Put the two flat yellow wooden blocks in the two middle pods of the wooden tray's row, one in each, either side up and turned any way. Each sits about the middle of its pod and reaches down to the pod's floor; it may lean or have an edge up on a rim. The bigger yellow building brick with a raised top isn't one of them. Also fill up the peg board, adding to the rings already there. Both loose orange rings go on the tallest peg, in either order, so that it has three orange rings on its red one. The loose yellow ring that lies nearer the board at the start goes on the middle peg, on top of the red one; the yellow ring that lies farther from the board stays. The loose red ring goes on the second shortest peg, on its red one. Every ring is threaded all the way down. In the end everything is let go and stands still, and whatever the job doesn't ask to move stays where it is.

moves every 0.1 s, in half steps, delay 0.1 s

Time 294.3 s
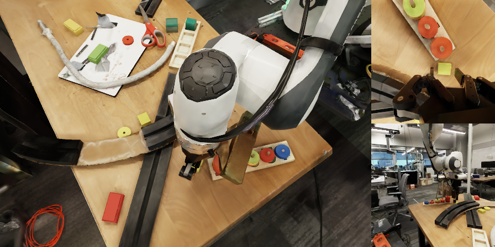C564 R505649294501600501459501409049e567516369

R499514496
R500512498
R500508498
R500504498
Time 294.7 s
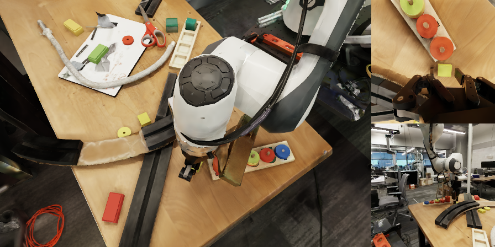C564 R505652294501600501459501409049e566517368

hold
hold
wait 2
R502500500500500500460
R502502500500500500460
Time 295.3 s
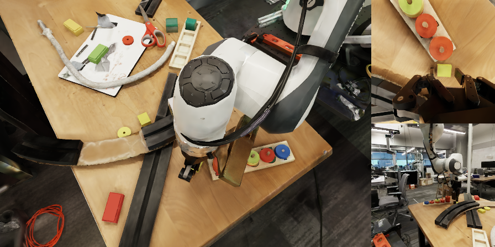C564 R504652294501600500459501409048e566518368

R502502500500500500460
R502500500500500500463
R502502500500500500468
R502502500500498500469
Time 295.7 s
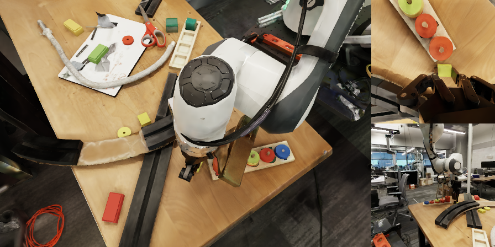C564 R504652294501600500459500409031e566518368

R502502500500498500468
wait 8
R500492502
R500482502
R500458502500496500490
R500432502500492500490
R498398514500476500490
R499372531502462500490
R501370569504452499490
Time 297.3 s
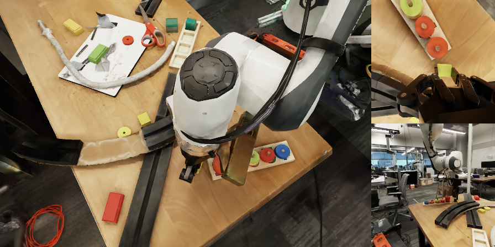C564 R504646292500600498465498406031e567515370

R501380605506448499490
R505412629506448497490
R508438638506452497490
R512458628506458497490
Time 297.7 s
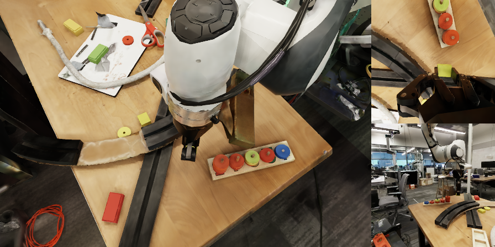C564 R501632301500600498489498401031e570506379

R513470621504460499490
R513476617502458500490
R511478606502462502490
R507478608500460502490
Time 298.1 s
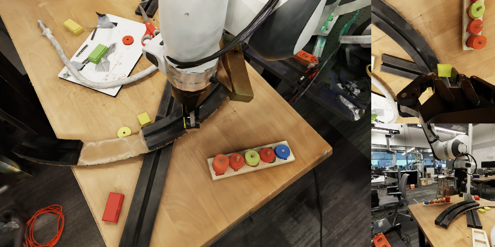C564 R501631316502600500510500400031e571501387

R506478611501458504490
R505478605500462502490
R505478609500462502490
R503476609498460502490
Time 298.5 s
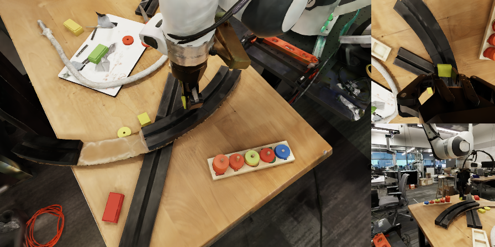C564 R501631329502600501529500404031e573497393

R504478603499462504490
R505478605499462504490
R505478609499460504490
R504478603499462504490
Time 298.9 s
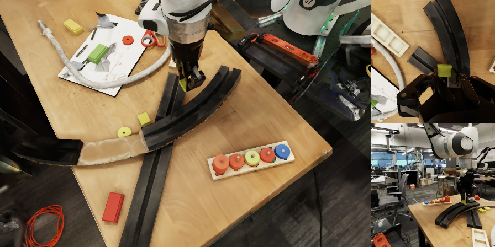C564 R500631342502600501546500411031e574494399

R503478607500462502490
R503478609500460502490
R502478601498462502490
R502478603499462504490
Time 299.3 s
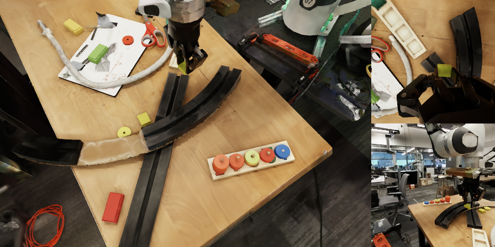C564 R499630356502600501563500422031e577492405

R503480605499460504490
R506480598499464504490
R504486601498462502490
R504492603498460502490
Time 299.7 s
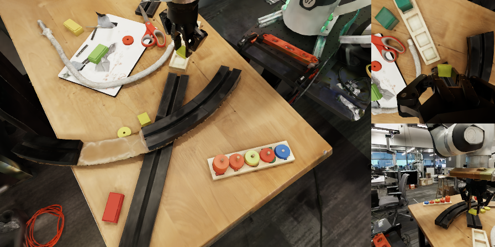C564 R498630369502600501576500435031e579491409

R503496595498462502490
R504514588499462504490
R505528580499462504490
R506532564498466502490
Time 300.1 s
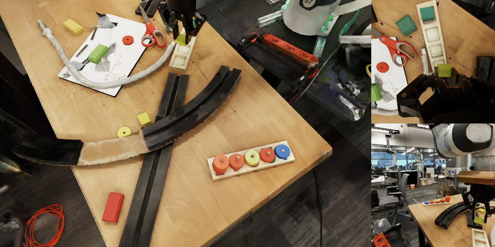C564 R497633382501600502587500452031e579490412

R505540546498470502490
R503544530498474502490
R501544518496478501490
R500534514498484500490
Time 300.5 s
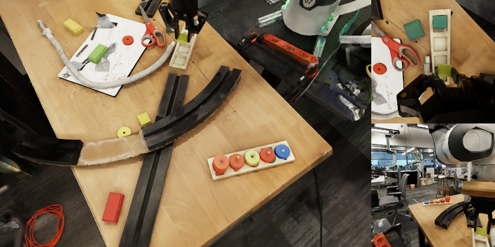C564 R498639388500600502594500466031e576491412

R498528511498490500490
R495520509498494502490
R495516505496496503490
R497514505496496501490
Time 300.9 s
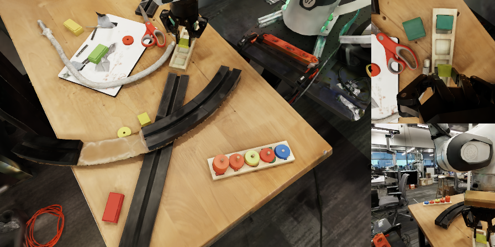C564 R498644390501600502596500472031e572493409

R496512503
R496512503
R494512503
R492508503
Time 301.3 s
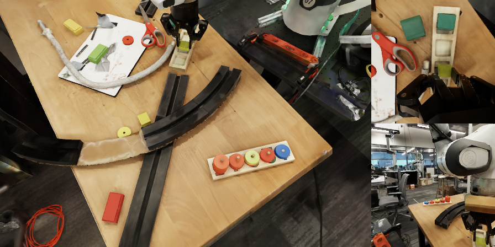C564 R499647390501600501596499474031e570494408

R492502503
R492498501
R490494502
R490494502
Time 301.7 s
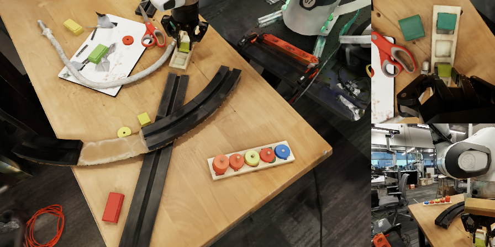C564 R499649390501600501597499474031e569495408

R490494502
R492494501
R494496501
R498496498
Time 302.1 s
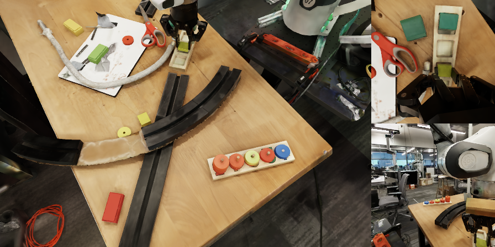C564 R498648390500600501596500473031e569495408

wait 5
R502502500
R502504502
R502508502
R502510502
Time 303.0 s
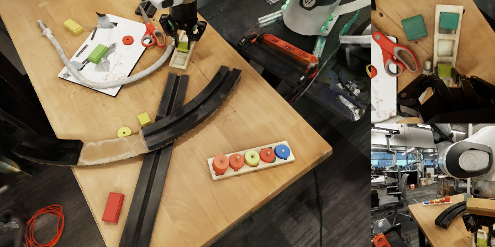C564 R498648390500600500596500473031e569495408

R500510502
R500510502
R500508502
R500508502
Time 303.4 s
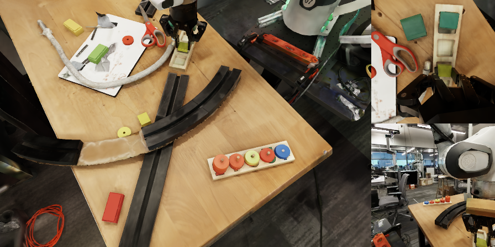C564 R498648390500600500596500473031e568495408

R500508502
R500506502
R500504502
hold
hold
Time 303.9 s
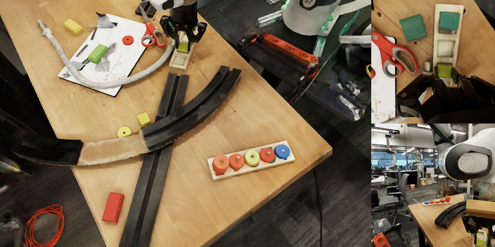C564 R498649390500600500596500473031e568495408

hold
hold
R500498500500500502514
R500498500500500502510
R500490500500500500510
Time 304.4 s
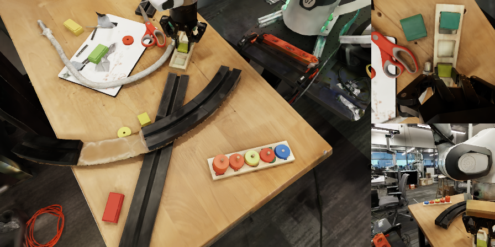C564 R498649390500600500596500473034e568495407

R502484500
R502462500500498500500
R502438500500496500500
R498408490502486500500
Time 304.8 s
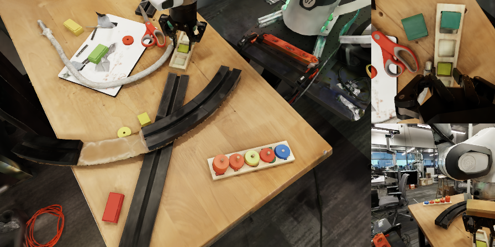C564 R497648390499600500596501474041e569495408

R499384482502478498500
R490390461502476498500
R483406444504474497500
R479428432503474495500
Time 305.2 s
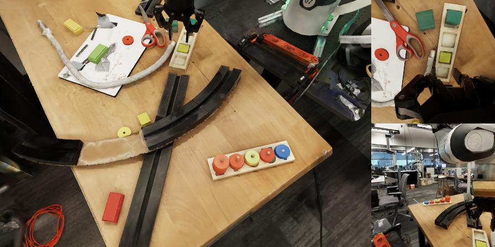C564 R494635385498600499598502483041e576491412

R488456451505480495500
R482476448505480495500
R477488443507478495500
R466494428507474495500
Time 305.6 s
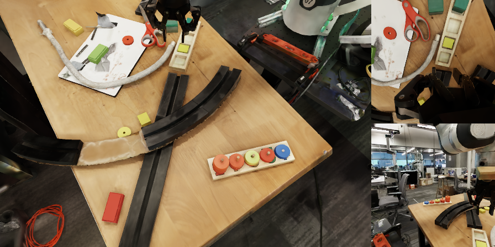C564 R491628376498600498600502493041e578491411

R472500442507480495500
R468504438507480495500
R465506435507478495500
R460504425505476495500
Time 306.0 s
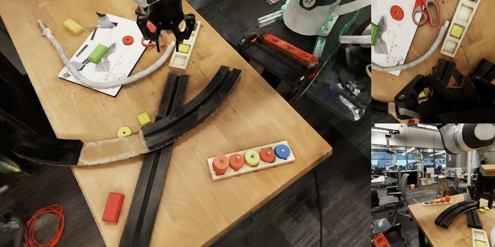C564 R487627366498600498600502504041e574493407

R468504440505480495500
R466504437505480495500
R465504433505480495500
R459502422505476495500
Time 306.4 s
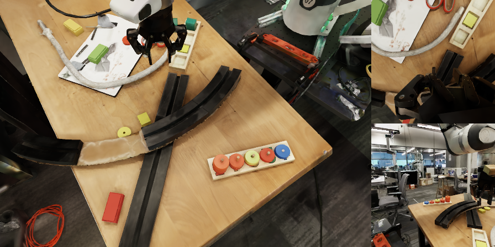C564 R482627356498600498599503514041e570496403

R468502438505482495500
R467508434507480495500
R465512431507480495500
R462512429508478497500
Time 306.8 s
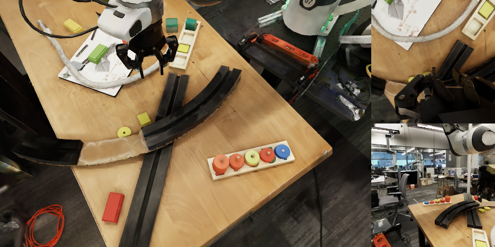C564 R477627345498600498597502524041e565499398

R460524425508476497500
R461534431508476497500
R465536447508480497500
R472542464508482497500
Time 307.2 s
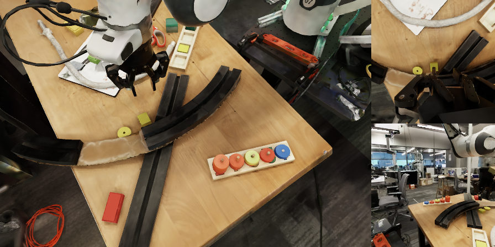C564 R472630334499600497594502535041e559505393

R478544479508484499500
R484542486508486499500
R489532492508490499500
R489526496508492499500
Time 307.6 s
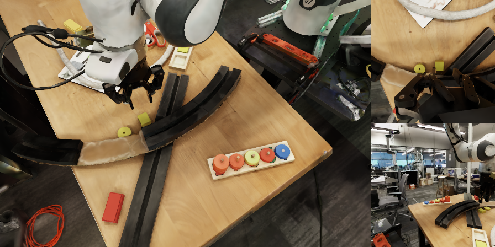C564 R470636330500600497591501541041e555510389

R489522498506494501500
R492520501506494501500
R492522501506496501500
R492518501507496503500
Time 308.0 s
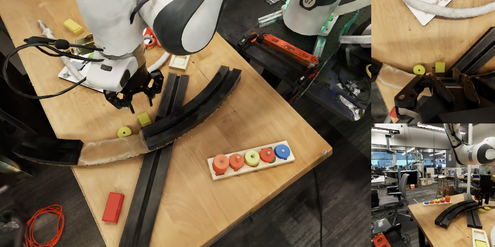C564 R470640329501600498590500543041e553512388

R490518502505496503500
R490518502505496503500
R490514502505498503500
R490510502505498503500
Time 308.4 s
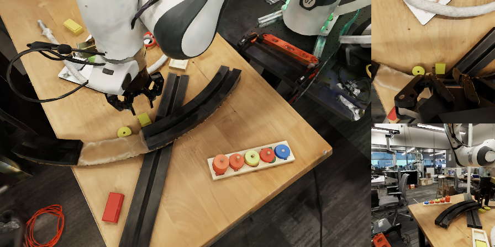C564 R470642329501600498590500544041e552513387

R490506502505498503500
R490504502505498503500
R490502502505498503500
R490502502505498503500
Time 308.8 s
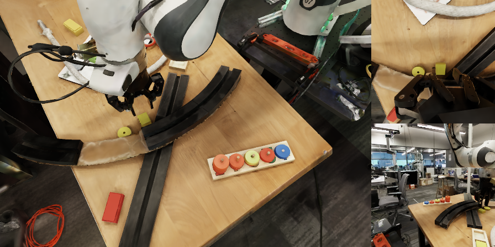C564 R470643329501600498590500544041e552513387

R492504501
R494504501
hold
hold
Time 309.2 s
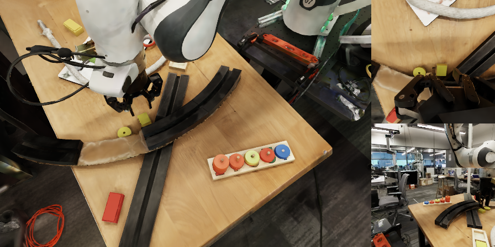C564 R469643329500600499589501545041e552514387

hold
hold
hold
hold
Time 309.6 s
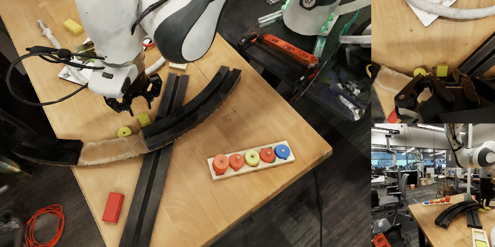C564 R469643329499600500589501545041e551514386

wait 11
R502504502
R502508502
R502514502
R502520502
R502524502
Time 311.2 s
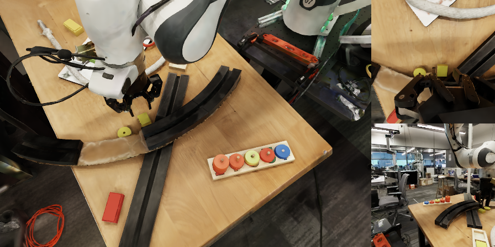C564 R469644329499600500590500544041e551514386

R500528500500498500500
R498526498
R495524497
R493524495
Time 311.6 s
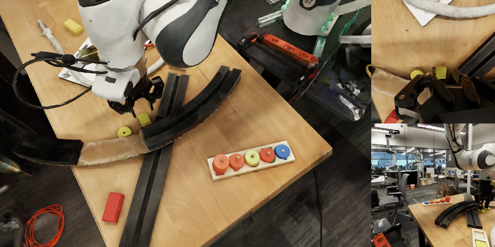C564 R470647330501600501590499544041e551515385

R493524495
R491524495
R491522495
R491522495
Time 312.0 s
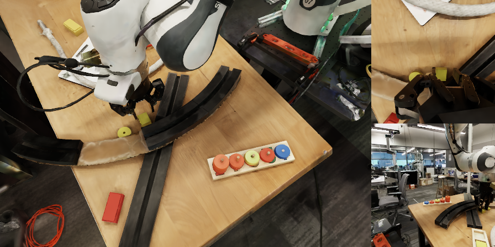C564 R470649330501600501590499544041e550516385

R491516493
R491512493
R491508493
R491506493
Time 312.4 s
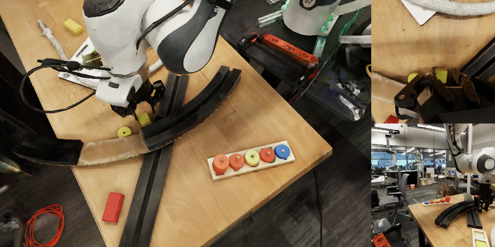C564 R470651330501600501590499544041e549517385

R491506493498498502460
R493506495498498500460
R495506495498498500462
R495504497498498500471
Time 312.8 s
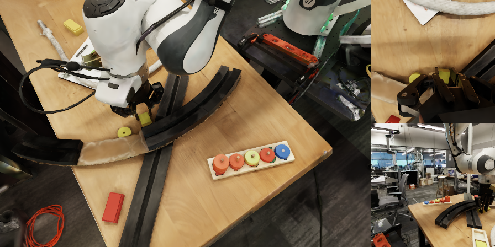C564 R469651330500600501590500544028e549518384

R498504498500498500473
R500504500500498500473
R502504500500498500473
R502504502
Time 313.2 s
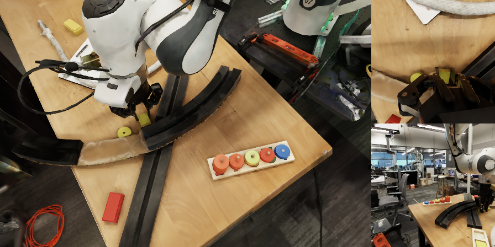C564 R469651329499600501589500545027e549518384

R502504502
R502504502
R502504502
R502504502
R502504502
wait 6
R502494502
R502484502
R502460502500504498490
R502436502
R508398515500514498490
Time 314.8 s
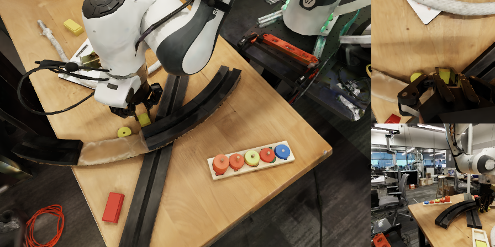C564 R468651329499600500589501546027e549517385

R519366531500522498490
R534370557501526496490
R550386581501528496490
R565410599501528494490
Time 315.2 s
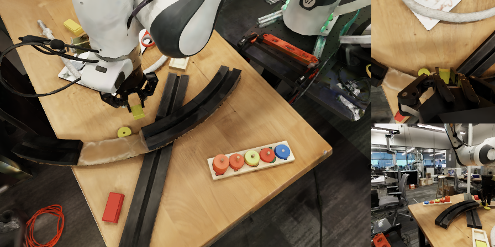C564 R466638331497600500592503540027e553512388

R564436585501522494490
R569454588501522494490
R571464590501524494490
R572470598499526496490
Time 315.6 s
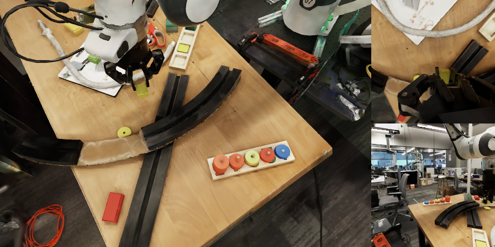C564 R471632342498600501595501532027e559504394

R562470581498524498490
R562470583496524499490
R562470585496526499490
R566472593496526499490
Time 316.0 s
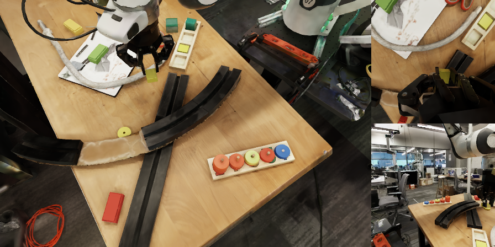C564 R476631354500600502597500524027e563500399

R559472576496524501490
R561472577496524501490
R561472579494526501490
R565474589496526501490
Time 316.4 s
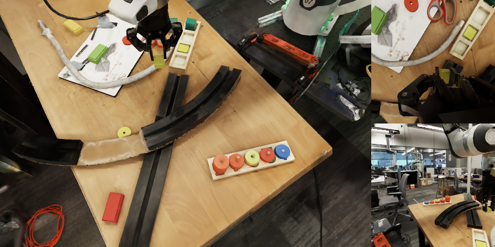C564 R481631365500600503599499515027e568496404

R557474576496524501490
R559474578496524501490
R559474580496524501490
R563476589496526503490
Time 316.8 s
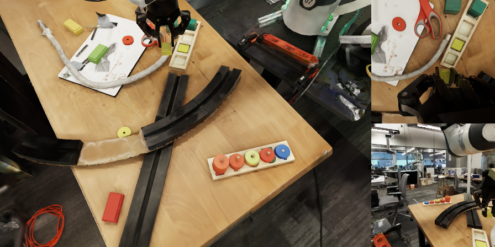C564 R486631376501600502600499507027e573493408

R557476576496522503490
R557482578496522503490
R559486578496522503490
R560492586496524503490
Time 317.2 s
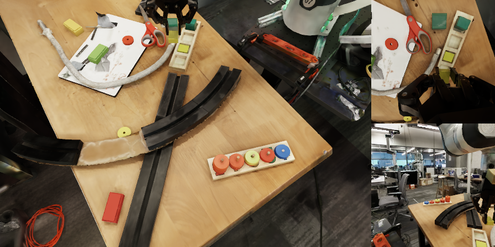C564 R491631388501600502600499498027e577491413

R551490565496520503490
R550504559496522503490
R547518553496522503490
R544524548498520500490
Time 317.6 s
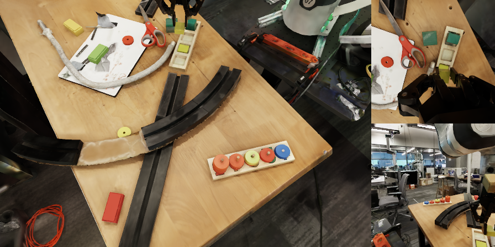C564 R496633398500600502599500490027e580490417

R538532536498520500490
R528536524498520500490
R520538513498518500490
R515532508496516501490
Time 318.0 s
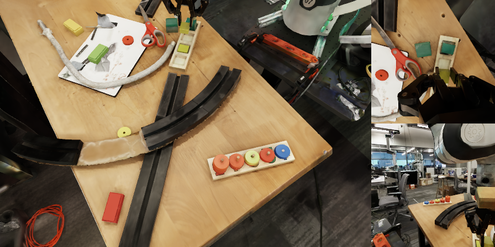C564 R500639403500600502599500484027e579490417

R513526504496516501490
R512522502496514501490
R512518500496512499490
R512516498496510499490
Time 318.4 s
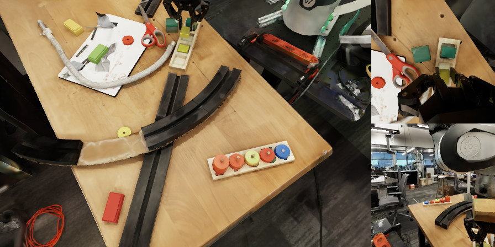C564 R500644405500600502598501481027e575491415

R512512496496508499490
R509510494496506501490
R509510492496506501490
R509506492496506501490
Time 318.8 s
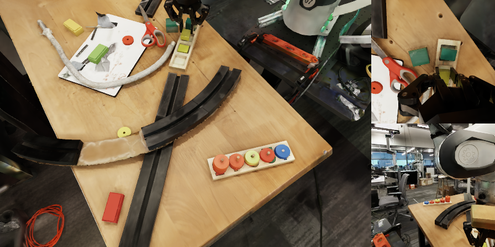C564 R500647405500600503598501479027e572492414

R509502492494506499490
R509498492494504499490
R509496494496504499490
R507496495
